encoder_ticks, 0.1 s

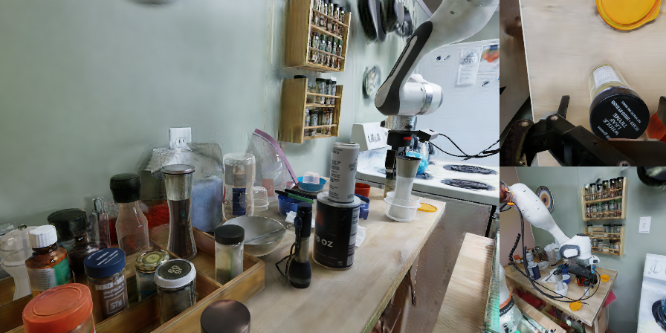R joints -1 9 -37 -142 12 149 -48, 372 -296 81, 0 0 -100, 0 100 0, 87. Camera 110 721 313, 68 -70 -22, -72 -70 2
2042,2149,1632,434,2189,3746,1503,87

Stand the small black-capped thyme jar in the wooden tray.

2042,2148,1633,433,2190,3746,1502,87
